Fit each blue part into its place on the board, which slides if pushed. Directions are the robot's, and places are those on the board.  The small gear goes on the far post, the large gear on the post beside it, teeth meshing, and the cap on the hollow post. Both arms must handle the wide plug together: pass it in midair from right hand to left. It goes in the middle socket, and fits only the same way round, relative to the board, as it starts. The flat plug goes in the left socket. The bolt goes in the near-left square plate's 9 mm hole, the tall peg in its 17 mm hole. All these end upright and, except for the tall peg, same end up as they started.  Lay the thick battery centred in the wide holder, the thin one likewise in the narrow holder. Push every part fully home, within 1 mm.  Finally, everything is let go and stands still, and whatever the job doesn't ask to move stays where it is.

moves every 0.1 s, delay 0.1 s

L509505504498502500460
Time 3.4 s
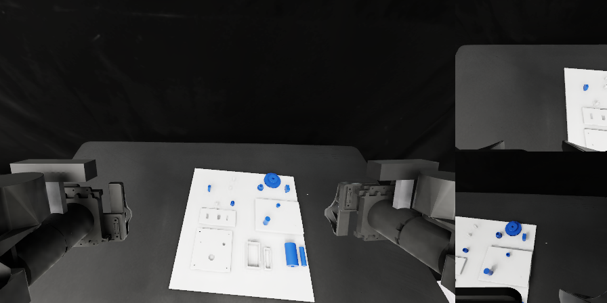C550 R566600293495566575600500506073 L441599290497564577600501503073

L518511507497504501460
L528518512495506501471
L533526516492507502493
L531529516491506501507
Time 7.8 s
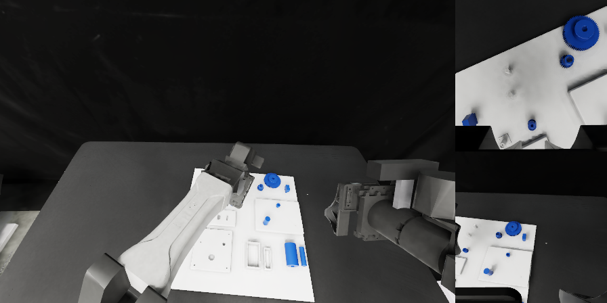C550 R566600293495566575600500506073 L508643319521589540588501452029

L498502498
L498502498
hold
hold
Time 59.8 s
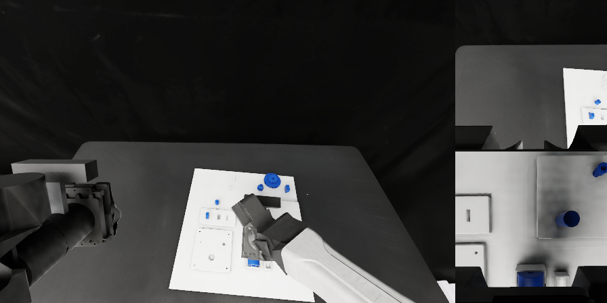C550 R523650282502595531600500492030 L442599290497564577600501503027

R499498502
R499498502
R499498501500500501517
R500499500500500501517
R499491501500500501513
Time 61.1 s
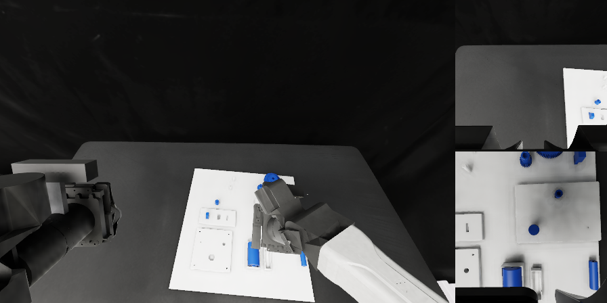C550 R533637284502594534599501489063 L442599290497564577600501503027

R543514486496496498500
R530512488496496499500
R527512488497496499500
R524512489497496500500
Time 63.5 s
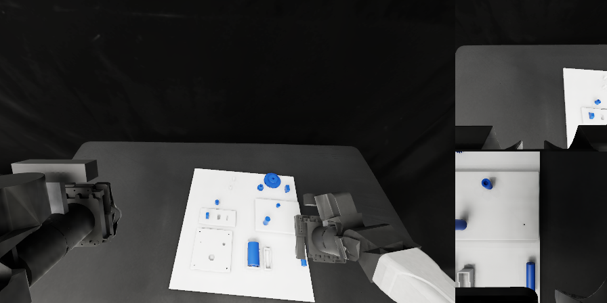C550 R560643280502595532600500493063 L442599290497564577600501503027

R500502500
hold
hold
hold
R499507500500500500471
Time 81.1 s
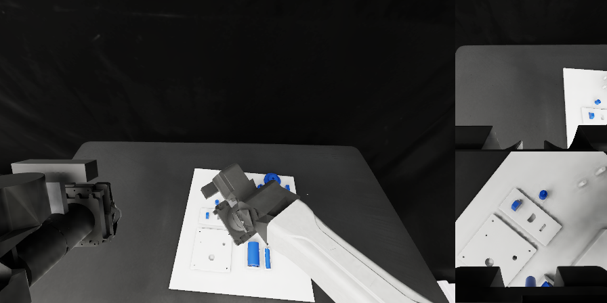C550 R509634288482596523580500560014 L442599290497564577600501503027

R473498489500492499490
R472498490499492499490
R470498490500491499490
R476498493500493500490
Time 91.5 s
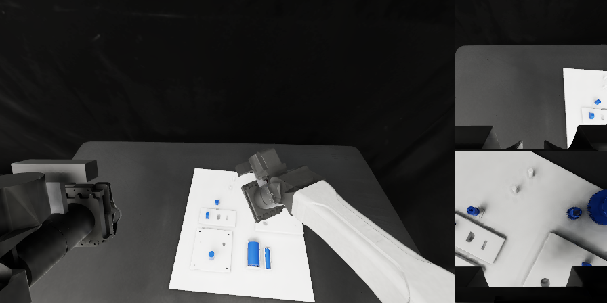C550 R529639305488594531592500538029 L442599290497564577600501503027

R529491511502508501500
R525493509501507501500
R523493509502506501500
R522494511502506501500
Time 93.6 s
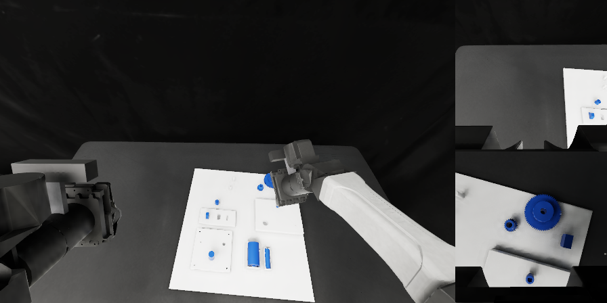C550 R547641316493593537598500520029 L442599290497564577600501503027

hold
hold
hold
R500498501
R500498501
R500498501
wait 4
R498506502
R497512503
R496516504
R497517501500499500500
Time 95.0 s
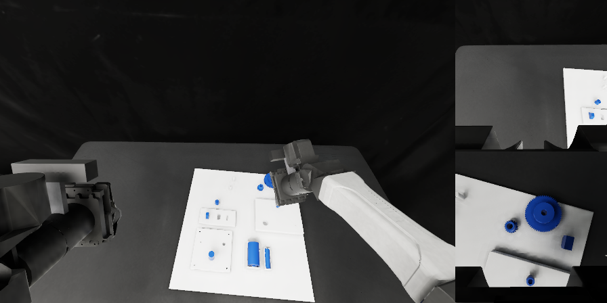C550 R547642317492592538598500520029 L442599290497564577600501503027

R498517498
R498517496
R498520493497499499500
R499522493496499499500
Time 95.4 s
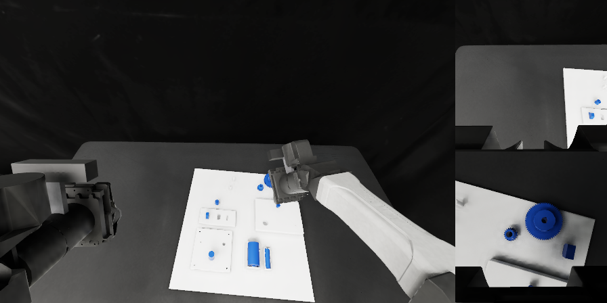C550 R546644320491591541598500521029 L442599290497564577600501503027

R499523492496500499500
R499520492496500499500
R499517491496500499500
R500514491497499499500
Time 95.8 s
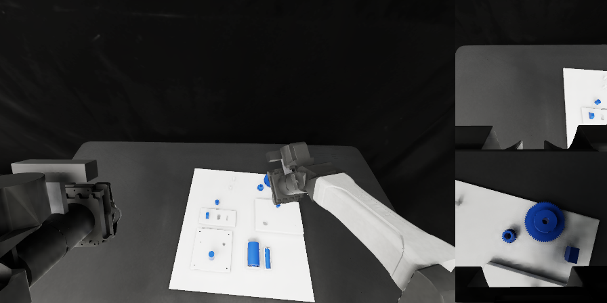C550 R546646320491591540598500521029 L442599290497564577600501503027

R500513491497499499500
R500512491497499499500
R499512491497500499500
R500509493
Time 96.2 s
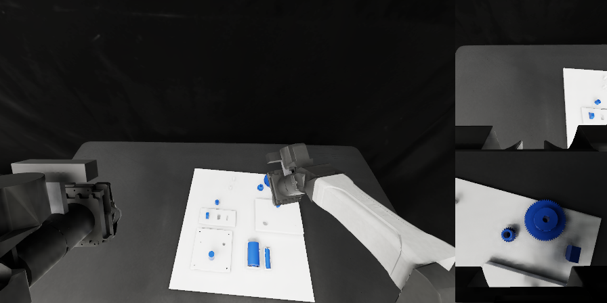C550 R546648319492592539598500521029 L442599290497564577600501503027

R501506496
R500503498
hold
hold
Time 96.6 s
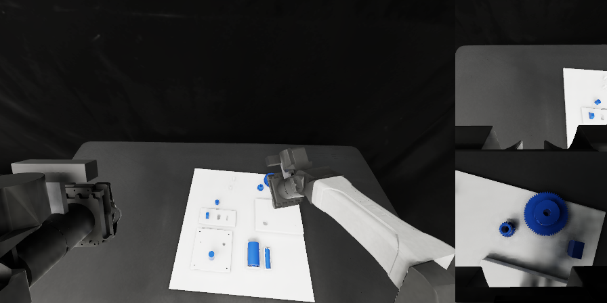C550 R547650318492592537598500521029 L442599290497564577600501503027

hold
hold
R499500500500500500477
R499500500500500500477
R499500500500500500490
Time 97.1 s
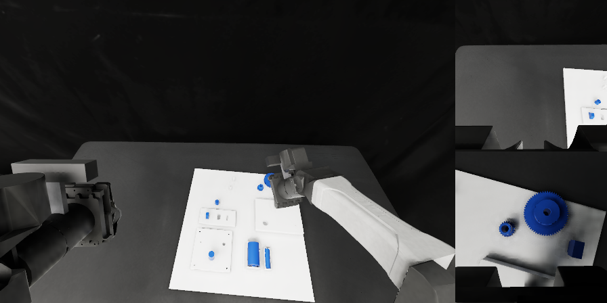C550 R547650318492592537598500521013 L442599290497564577600501503027

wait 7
R500496501
R499492503
R499487503
R499481504
R495472501
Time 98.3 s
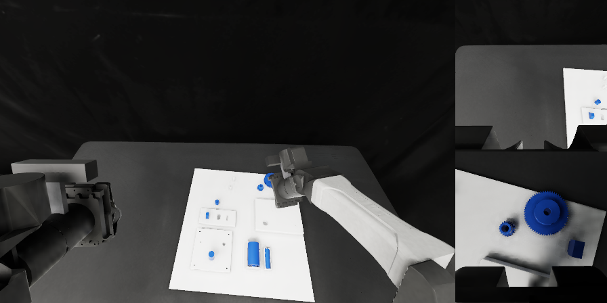C550 R547649318492593537598500521010 L442599290497564577600501503027

R491466499501499500491
R479468491501495500491
R468471485502491501491
R466471486503490501491
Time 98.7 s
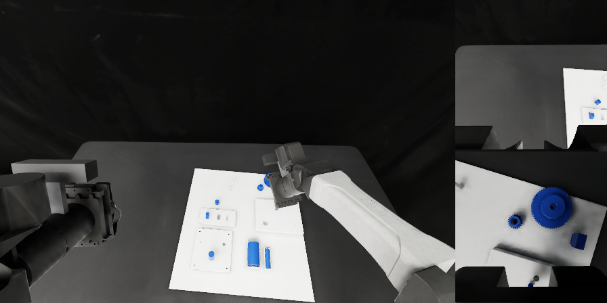C550 R543646314493595532597499524010 L442599290497564577600501503027

R467472484503490501491
R468473484504490501491
R466474483504489502491
R465476479503489502491
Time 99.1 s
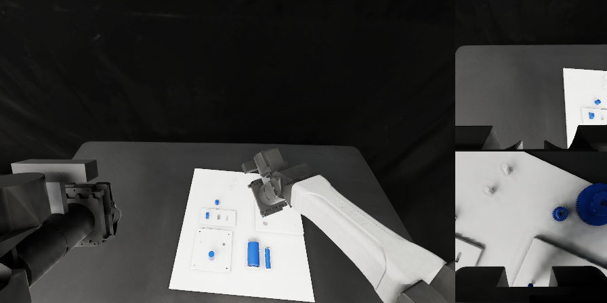C550 R531645308491596528593499536010 L442599290497564577600501503027

R466479477502488501491
R467481477501488501491
R467482476501488501491
R466483478501488501491
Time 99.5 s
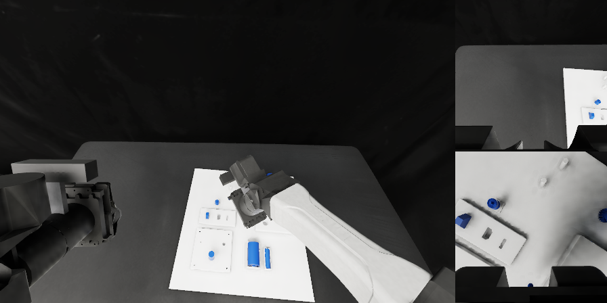C550 R519644299488596524587499548010 L442599290497564577600501503027

R468483480501489501491
R477482489502492502491
R479485495503494503491
R481488497503495503491
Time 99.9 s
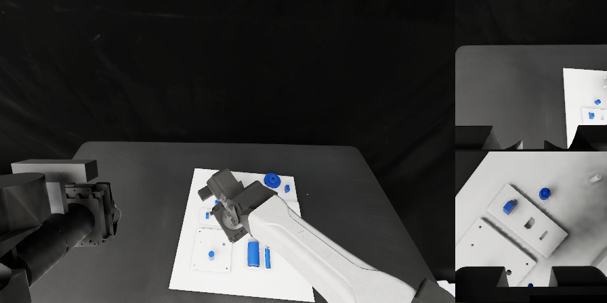C550 R509644291487597520581499559010 L442599290497564577600501503027

R481490496502495503491
R482492497502495502491
R486492500501496502491
R490495503501498502491
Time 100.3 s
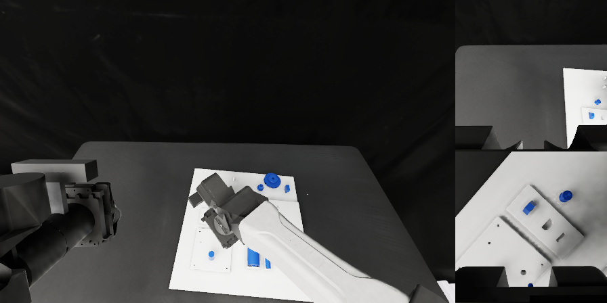C550 R505644288486597519578499563010 L442599290497564577600501503027

R493497504501499503491
R494499504502499503491
R493501503502498503491
R496504500
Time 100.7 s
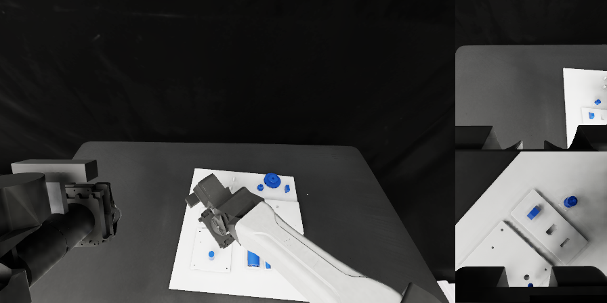C550 R503644289485597521577499563010 L442599290497564577600501503027

R498506497
R499504497
R500502498
hold
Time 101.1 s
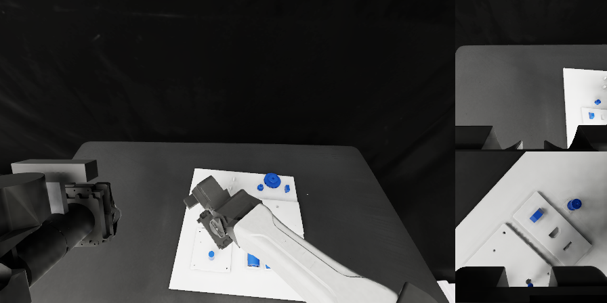C550 R502646289484596521577499564010 L442599290497564577600501503027

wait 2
R499501499496499498491
R499502498494499496491
R497502501495499497491
R493498505
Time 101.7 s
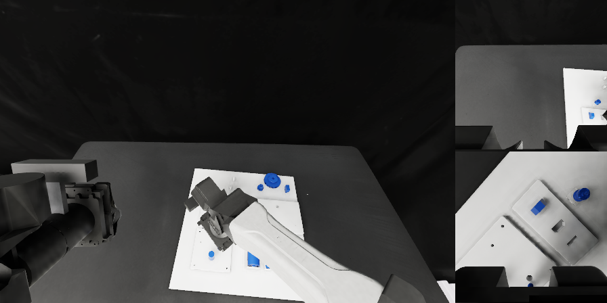C550 R503648287488598515577499564010 L442599290497564577600501503027

R494499505
R494500504
R495501504
R495501504
R495501504
R495501504
R495501504
R495501504
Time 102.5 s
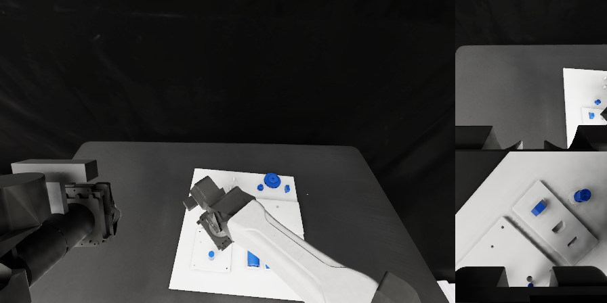C550 R503648287488598515577499564010 L442599290497564577600501503027

R497501503
hold
hold
hold
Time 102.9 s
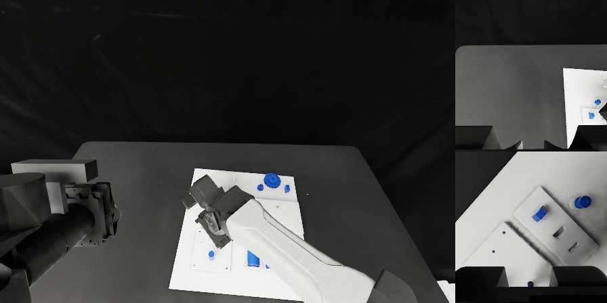C550 R502648288487598516577500564010 L442599290497564577600501503027

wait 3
R500501500
R499501501
R499501501
R499498502
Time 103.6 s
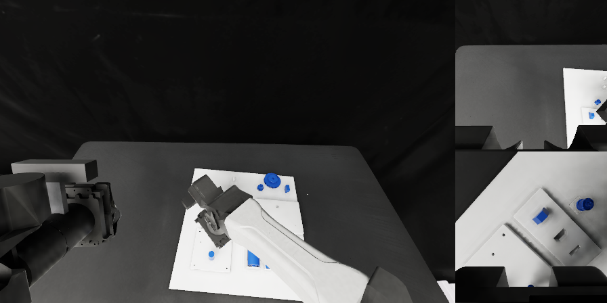C550 R501649289488598515576500565010 L442599290497564577600501503027

R499497502
R499497502
R499496501
R499496502
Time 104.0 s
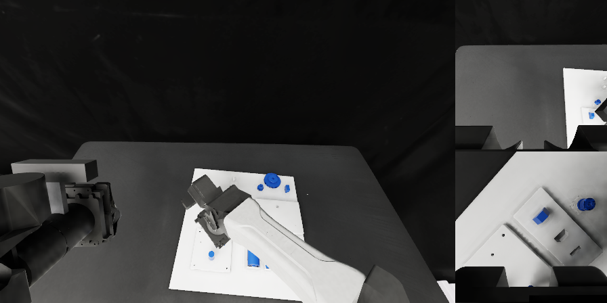C550 R501649289488598514576500565010 L442599290497564577600501503027

R499496502
R499496502
R499496501
R499497501
R499496501
R499496501
R499497501
R499497501
R499497501
R501498500502500502491
R502500498504500503491
R503502496505501503491
R504503496505501504491
R504504496503501502491
R504505496
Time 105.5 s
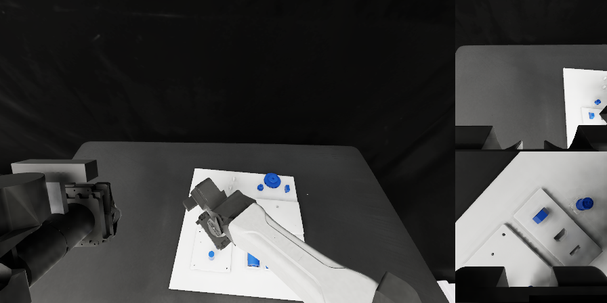C550 R502650288484597519576500565010 L442599290497564577600501503027

R503505497
R503504496
R503504497
R503504497
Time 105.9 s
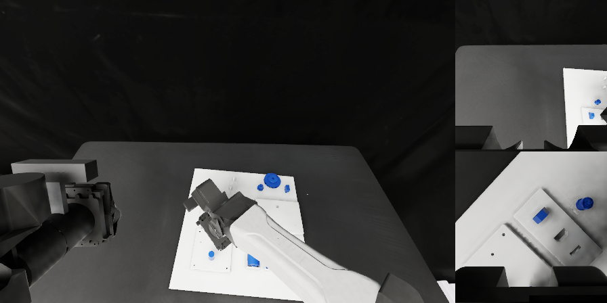C550 R502650288484597519576500565010 L442599290497564577600501503027

R503504497
R503504497
R503503497
R503503497
R503503497
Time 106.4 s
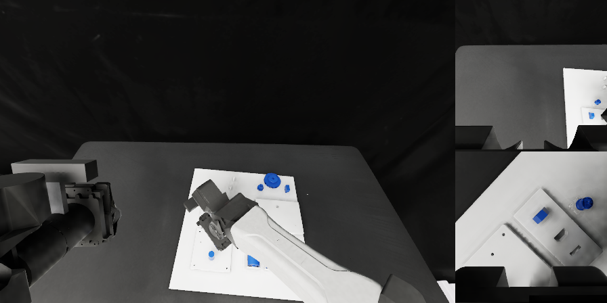C550 R502650288483597520576500565010 L442599290497564577600501503027

R503503497
R503503497
R503503497
R503503497
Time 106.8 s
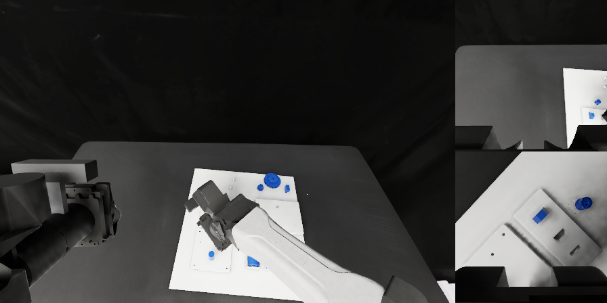C550 R502650288483596521576500564010 L442599290497564577600501503027

R503503497
R502503497
R502503497
R502503497
R502502497
R502502497
R501502498
R502502498
R502502498
R502502498
R502502498
R501502498
R501502498
R501502499
R501501499499499499521
R500499500499499500521
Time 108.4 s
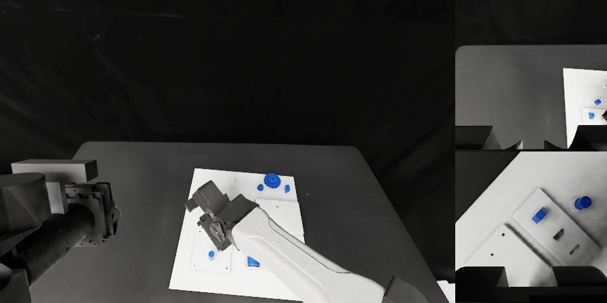C550 R502650288483596521577500564010 L442599290497564577600501503027

R498491502500500500519
R492480509503500503500
R491468514505500504500
R489458520507501506500
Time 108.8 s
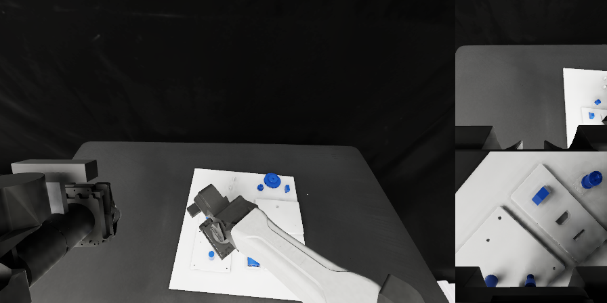C550 R505651284489598514577499564031 L442599290497564577600501503027

R495456533511503508500
R505458543513506510500
R509461543513506510500
R514462550516508511500
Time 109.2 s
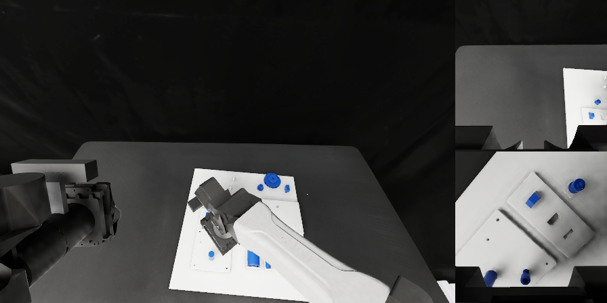C550 R508647288489598515580499560031 L442599290497564577600501503027

R514463553520508512500
R518464553521508511500
R516468537515505508500
R519473536514506507500
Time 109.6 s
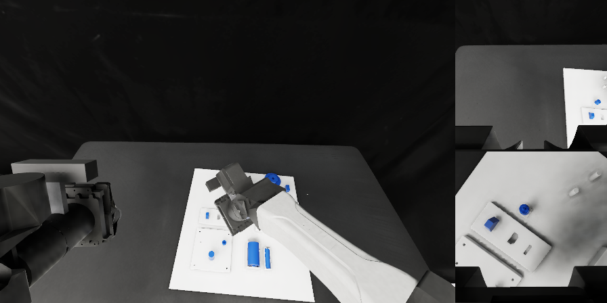C550 R514645300484595528586499552031 L442599290497564577600501503027

R520474540516507507500
R524473544518508508500
R519470536515506506500
R521469537515506506500
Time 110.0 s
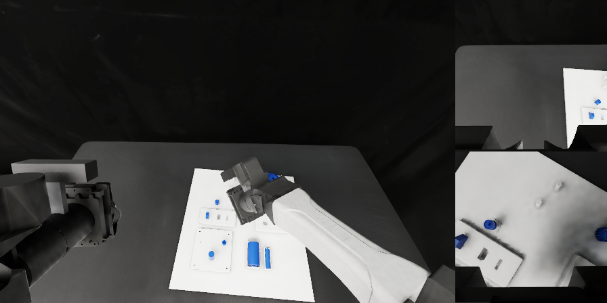C550 R520647308483592536589500545031 L442599290497564577600501503027

R522469542517507507500
R524469546518508507500
R521469535515506505500
R520469533514506505500
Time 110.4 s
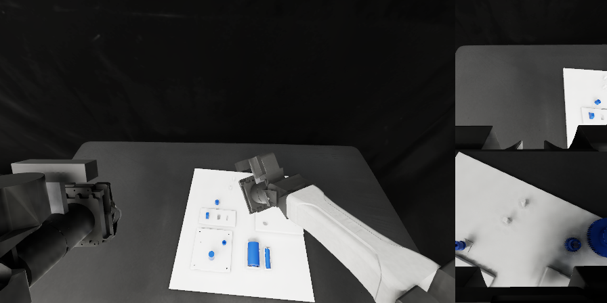C550 R526647317482587545593500537031 L442599290497564577600501503027

R518471532514505505500
R516470534515505505500
R516472531513505504500
R515473527512505504500
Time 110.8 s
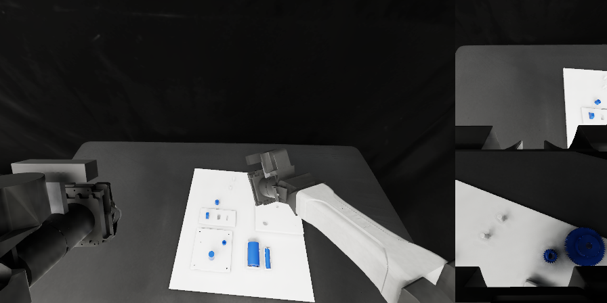C550 R531646324483583553595500531031 L442599290497564577600501503027

R509474522510503503500
R506478519509502503500
R505481519508502503500
R505483521508502503500
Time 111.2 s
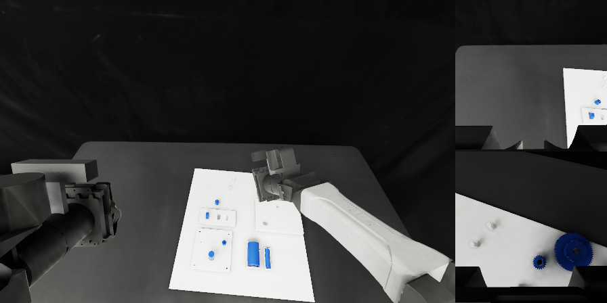C550 R534645327483581556596500529031 L442599290497564577600501503027

R506486521508502503500
R505488521507502503500
R505491519506502502500
R504492516505502502500
